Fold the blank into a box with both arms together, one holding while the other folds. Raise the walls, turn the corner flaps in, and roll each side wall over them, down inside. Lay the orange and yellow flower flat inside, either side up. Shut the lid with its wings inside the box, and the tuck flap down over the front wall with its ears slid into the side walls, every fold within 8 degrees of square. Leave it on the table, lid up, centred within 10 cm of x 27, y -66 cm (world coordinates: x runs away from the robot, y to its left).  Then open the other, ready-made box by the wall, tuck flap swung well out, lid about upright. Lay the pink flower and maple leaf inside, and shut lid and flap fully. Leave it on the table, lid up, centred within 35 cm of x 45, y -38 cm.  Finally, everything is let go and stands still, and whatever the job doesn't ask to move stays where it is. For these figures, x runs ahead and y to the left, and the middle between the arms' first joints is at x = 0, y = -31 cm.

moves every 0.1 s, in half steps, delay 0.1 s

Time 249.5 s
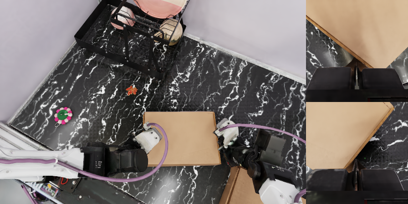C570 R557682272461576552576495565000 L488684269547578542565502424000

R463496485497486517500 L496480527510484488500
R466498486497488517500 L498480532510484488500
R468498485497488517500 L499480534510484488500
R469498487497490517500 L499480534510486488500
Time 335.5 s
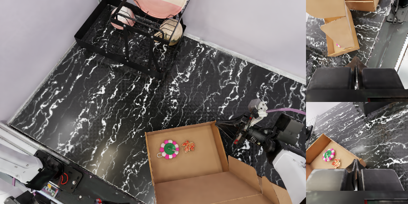C570 R555672292420520556560533573000 L486647227586549515494539408000

R501530497489504496500 L533452468529508490500
R501530497489504496500 L532454479521504489500
R501530497489504496500 L532458488514502488500
R501530497489504496500 L533462495510500488500
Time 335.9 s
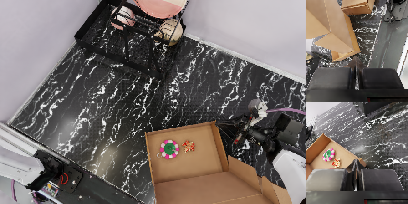C570 R555672292420520556560533573000 L490647221586548516486552416000

R501530497489504496500 L531464496505498488500
R501530497489504496500 L530462494505498488500
R501530497491504496500 L532462493504498489500
R501530497489504496500 L533462495504498489500
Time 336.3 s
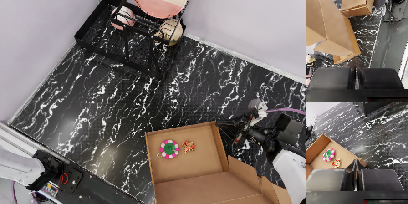C570 R555672292420520556560533573000 L492648219586548516484556418000

R501530497489504496500 L529462499501498488500
R501530497489504496500 L522462500499496489500
R501530497489504496500 L518460500499496489500
R501530497489504496500 L516462501497496490500
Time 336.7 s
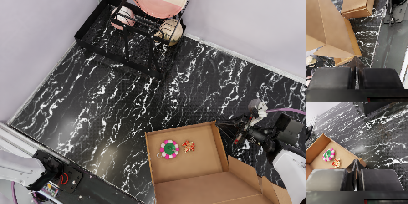C570 R555672292420520556560533573000 L494648219587547516484557419000

R501530497489504496500 L514464502497496490500
R501530497489504496500 L513464503497496490500
R501530497489504496500 L512468501497496490500
R501530497489504496500 L508476503499496494500
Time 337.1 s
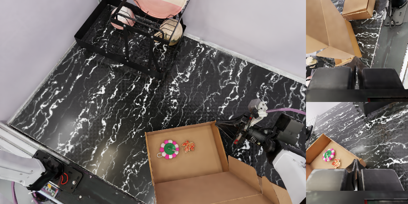C570 R555672292420520556560533573000 L495645218588545516486556419000

R501530497489504496500 L504486504
R501530497489504496500 L500494504
R501530497489504496500 L497502504
R501530497489504496500 L496504502
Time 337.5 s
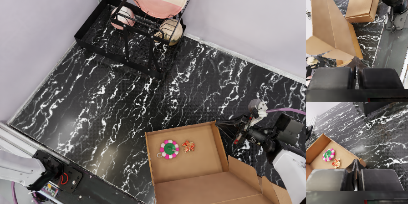C570 R555672292420520556560533573000 L496643219588543517488556418000

R501530497489504496500 L496504502
R501530497489504496500 L496504502
R501530497489504496500 L498504501
R501530497489504496500 L498504501
R501530497489504496500 L498504501
R501530497489504496500 L498504501
R501530497489504496500 L498504501
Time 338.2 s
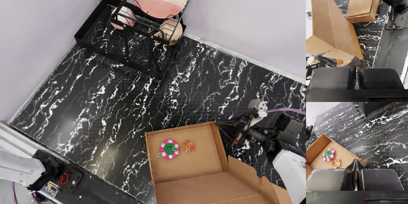C570 R555672292420520556560533573000 L496643219588544518488557418000

R501530497489504496500
R501530497489504496500
R501530497489504496500 L529500508497500499500
R501530497489504496500 L555498517
R501530497489504496500 L556498514
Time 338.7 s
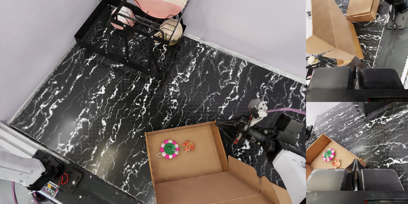C570 R555672292420520556560533573000 L497643220588544519489557419000

R501530497489504496500 L572494505492504497500
R501530497489504496500 L579488496488508495500
R501530497489504496500 L569484490487508493500
R501530497489504496500 L544476516478500491500
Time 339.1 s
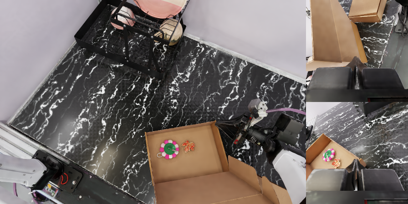C570 R555672292420520556560533573000 L508644226586545522492556418000

R501530497489504496500 L512468534468498489500
R501530497489504496500 L504464534467496487500
R501530497489504496500 L495460547456490484500
R501530497489504496500 L487476545453488486500
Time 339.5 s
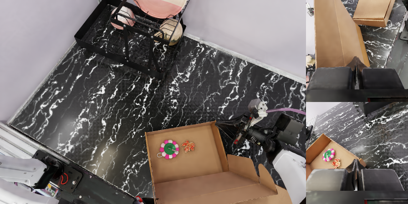C570 R555672292420520556560533573000 L510640232587544521496548413000

R501530497489504496500 L484498548448486490500
R501530497489504496500 L482510554445484492500
R501530497489504496500 L483516551442484491500
R501530497489504496500 L482520549442484491500
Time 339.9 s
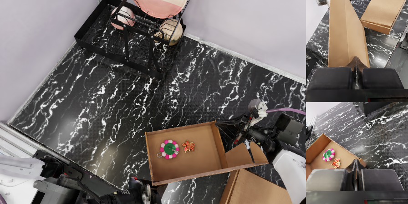C570 R555672292420520556560533573000 L508636243588542521509529405000

R501516497489504496500 L482528554449490492500
R501502497489504496500 L483534555459494494500
R501498497489504496500 L487532542470500495500
R520480486491504496500 L491534536479506493500
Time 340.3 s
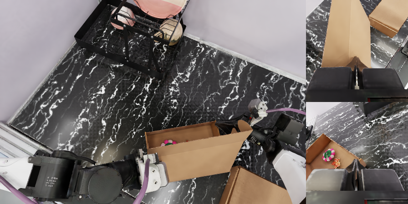C570 R555672292420521556560534573000 L504640259586546524523508403000

R539460471493504495500 L496536533485510492500
R548452467493502495500 L496534533489512492500
R547434468 L496542538494512492500
R537416475 L499546534496514491500
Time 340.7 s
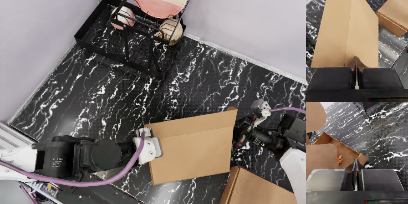C570 R558671289421526556561538569000 L502646266585547523525502403000

R520414477506498499500 L501550533497514490500
R509424482507498501500 L502558530500514491500
R505432488509498500500 L508562525502516490500
R504430496513498498500 L509566518502516490500
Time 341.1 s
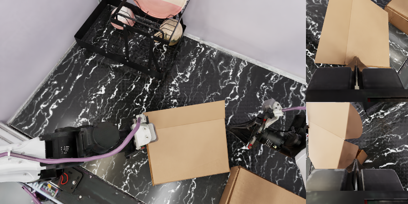C570 R562666286421528555561540569000 L499655274585547522525500403000

R505432502514500497500 L509562513502514490500
R506440504514500497500 L512548505501514488500
R506442504516500496500 L515534499503514487500
R507442505516500496500 L513524496503512487500
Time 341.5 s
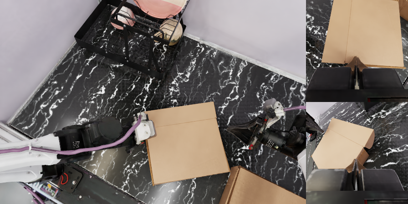C570 R561664285420528554560541568000 L498666279585548521524500403000

R508442507518500496500 L513520494502510490500
R508442507518500496500 L510518493502510490500
R508446507516500496500 L508520494501508493500
R504458504513500498500 L503524492501508493500
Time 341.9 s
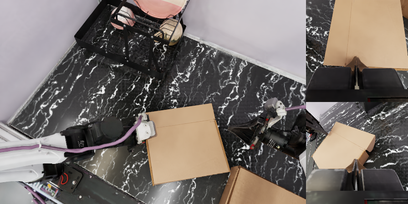C570 R562660286421528555561537570000 L500670280586546520522500403000

R501476502507500501500 L503522492501508493500
R497496499 L503522492501508493500
R496504500 L503520492500508496500
R497506499 L502514490500508496500
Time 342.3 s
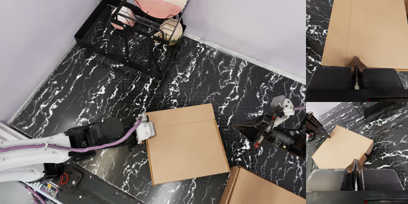C570 R563656286421526556562533571000 L500673280587546520522500403000

R497508499 L501510488500508496500
R497508499 L498510487500508496500
R499510498 L498510487499508498500
R498510496 L498510487499508498500
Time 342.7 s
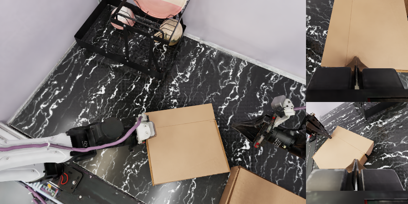C570 R563656286421525556561533571000 L500673280587545520522500403000

R498510496 L498510487499508498500
R498510496 L497510490499506498500
R498510496 L497510490
R498510496 L496510493
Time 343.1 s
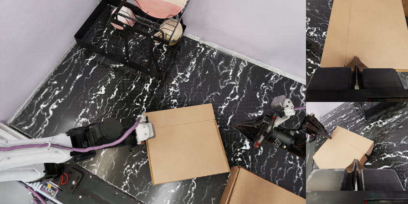C570 R563656286421525556561534571000 L500673280589543519520500402000

R499508498 L496510493
R500506500 L496510496
R500504500 L496510496
R500506500 L496510496
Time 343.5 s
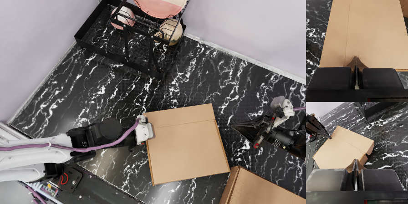C570 R562656286421525556561534571000 L500673279589542518519500402000

R500504500 L496510496
R500504500 L496510496
L495510498
L495508498
L495508498
L496508497
L495508498
L495508498
L495508498
L495508498
L496508500
L495508498
R480504479496504493500 L497502499
R459506458492510484500 L497496499499502503500
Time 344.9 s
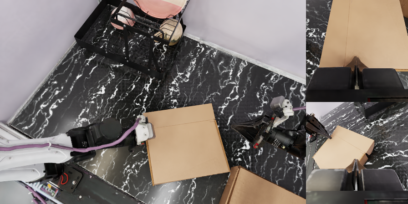C570 R562658285421526556561537570000 L500673279589542518519500402000

R441502440487514475500 L500488500499504503500
R460476464500512469500 L503486501
R462466479505512462500 L504480500
R463484476501514462500 L508474503
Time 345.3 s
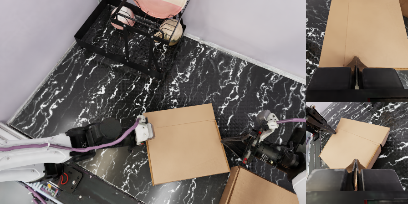C570 R553658275425535557567537565000 L500673279589543516519499402000

R454506456490518462500 L511466504502504499500
R463500467493516468500 L512468505
R471492468496516466500 L510466515
R474496466496518466500 L508464525504502494500
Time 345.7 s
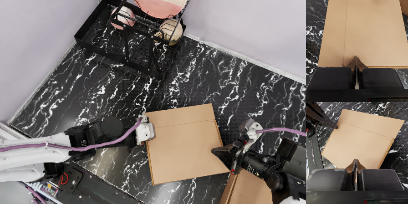C570 R545660267432546557573534559000 L499673278587546515517498402000

R468504458493518468500 L508462530505502493500
R462502450494520465500 L508460538507500492500
R464500451494522465500 L508460543509498491500
R470502453493522468500 L508458547511498490500
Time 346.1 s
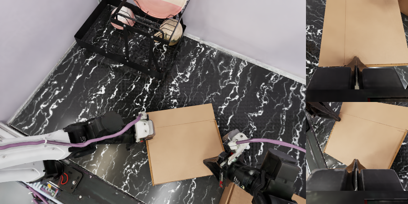C570 R537660258441557556579528555000 L498673279587548510514495401000

R471504450493524468500 L508456552511496490500
R471508447490526467500 L510454555513496491500
R473510446488526468500 L513452554513496491500
R474508444488528468500 L516452555514496488500
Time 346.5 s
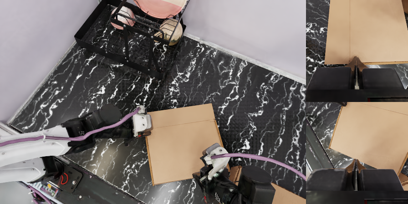C570 R527661246452569555584519550000 L496673283586549510515494401000

R477508445488532468500 L517450556516498487500
R480510447491532469500 L519448555515498486500
R480508447491532469500 L520446557515498486500
R481506449493536468500 L521444559517498485500
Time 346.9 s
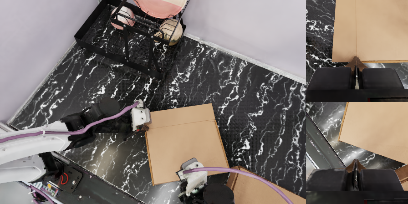C570 R519663236462577551588513547000 L494674287585551510516493402000

R484502454496536469500 L530428556519500479500
R497500481504532478500 L538420553521500476500
R513494512512530487500 L540418545523502475500
R516492528517526494500 L542422539523502475500
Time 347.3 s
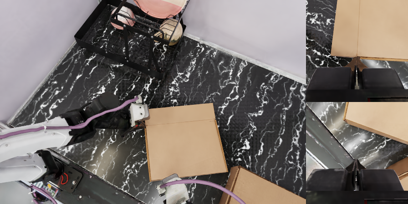C570 R514667225476586544591504542000 L492676289583554510517491402000

R513498527518518496500 L542422539523502475500
R509524531516512496500 L546426544522500473500
R505542538516510496500 L548430547522500473500
R500532540518508500500 L545436545521500476500
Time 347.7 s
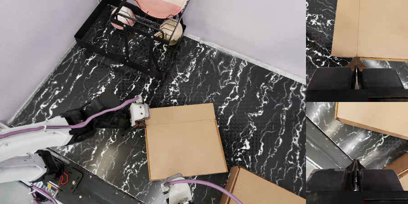C570 R517673225481587545593502535000 L493675290584554510517492402000

R493524548521506501500 L538442541520500477500
R492514555521506503500 L538440539520500477500
R492514555521506503500 L538438539520500477500
R495510549521506501500 L539438538520500477500
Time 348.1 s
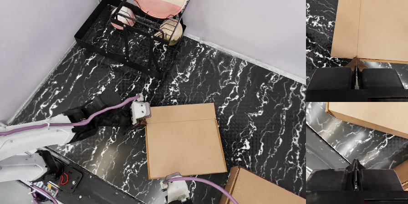C570 R516679226482588545594502534000 L493676291584554510516492402000

R495504547521502501500 L538438537520498477500
R494498546521502501500 L538436535520498477500
R495498547519502502500 L535436534520498477500
R495500543518502500500 L535436534520498477500
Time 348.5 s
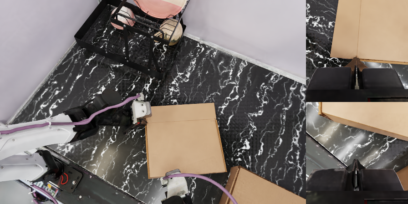C570 R516682229482587546594502533000 L494676292584554509516492402000

R496500542518500500500 L535436534520498477500
R496500540518500500500 L534440532519498479500
R496496538518500500500 L527450527516498483500
R497490535517500498500 L516466519512498487500
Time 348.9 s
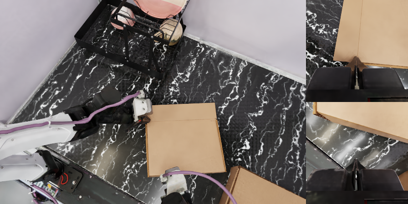C570 R516685230482587546594502533000 L497671294587548512516495401000

R498486532517500498500 L505482511508498494500
R500484531515500499500 L500494504
R499484530515500499500
R499484530515500499500 L496502497
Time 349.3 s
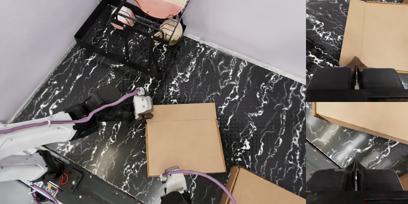C570 R515685231481586547594502533000 L499668296589544514517499401000

R499486525515500499500 L497502495
R501488520513502498500 L497502495
R503492514508502498500 L497504495
R504494507 L497506495
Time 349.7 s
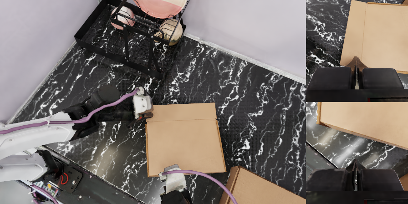C570 R515684234481584551594501534000 L499667297589543515517500401000

R501496502 L497508495
L497508495
L497508495
L496508496
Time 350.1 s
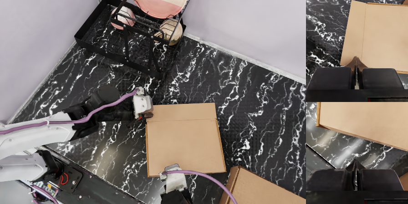C570 R515684235482583553594499533000 L499667297589543515517500401000

L496508497
L496508497
L496508497
L496508497
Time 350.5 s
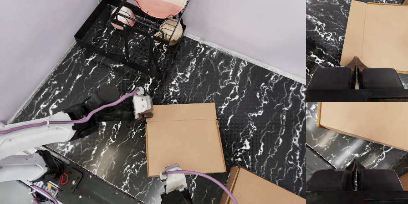C570 R515683235482583553594499533000 L499667297589543515517500401000

L498506496
L498506496
L498504496
L497504499
L499504498
hold
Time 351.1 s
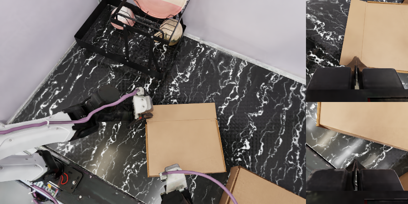C570 R516683235482583553594499533000 L498668296589544515517500401000

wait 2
L504518518499508498500
L512534537499514498500
R495500507500502500500 L516548546499520498500
R491500513500506500500 L522542549503520496500
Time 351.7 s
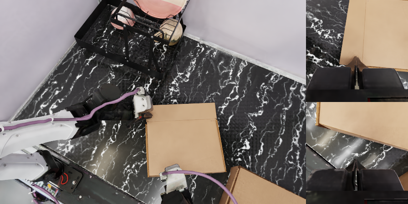C570 R516683234482583552594499533000 L497675299588547511514496401000

R481500534500512500500 L527518531507518492500
R473498554501518502500 L530498519512516487500
R473494563503518501500 L530494505511512486500
R475492562508516503500 L526502498510508488500
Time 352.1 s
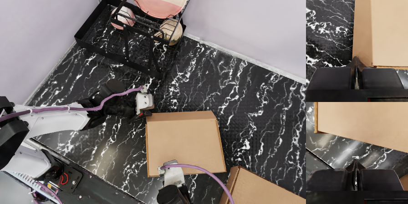C570 R514685237486585550596499529000 L498681301587548506509496401000

R484490548508512503500 L521514487506506490500
R490492534508508503500 L513522478505504493500
R495492530507506501500 L512522470504502494500
R497494530507506501500 L513516469
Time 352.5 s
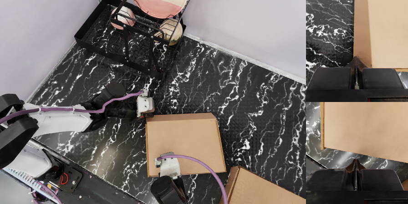C570 R511684242487585551597500526000 L499684299589545505507498400000

R498494537506504499500 L513508476
R499496543504504500500 L513504480
R498496537504504500500 L510502488
R496496536 L509502491
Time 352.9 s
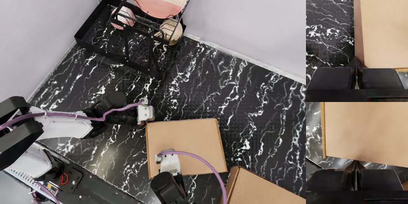C570 R511684244488585551597500523000 L500685296590544506506501400000

R494494537507500501500 L506504486
R493492539507498501500 L507504483
R492490542510498502500 L506504481493502499500
R490490547510498502500 L508504480493504499500
